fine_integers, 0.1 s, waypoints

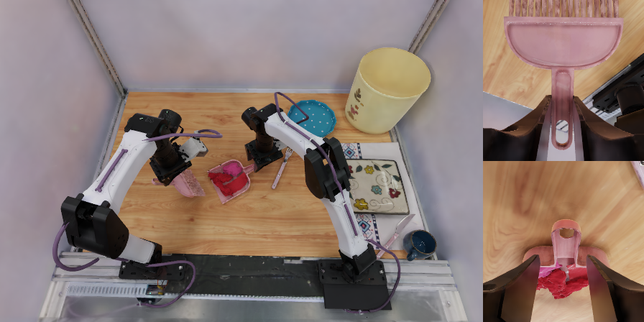R 358 -8 57, 1 -2 -100, -90 -44 0, 50. L 225 259 185, 5 -6 -100, -83 -56 -1, 21. Camera -166 12 966, 51 3 -86, 2 -100 -2
35800,-777,5747,26633,-16531,319,4998,22483,25859,18525,27408,-14652,1202,2142

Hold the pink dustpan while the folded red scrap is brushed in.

35877,-1626,9045,29409,-10125,2768,4994,23264,30991,16396,30355,-7873,5125,0
